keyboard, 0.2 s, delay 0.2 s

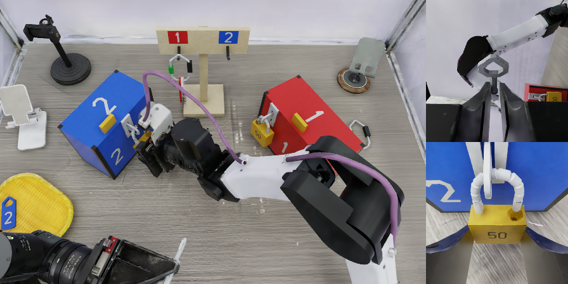R -135 661 347, -78 36 51, 54 0 84, 54. L -52 442 51, 94 -12 -33, 11 99 -4, 10. Camera 720, 2 88 48, 100 -2 0

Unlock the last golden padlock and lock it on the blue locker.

R> a1 r9 w1 x41 L> x10
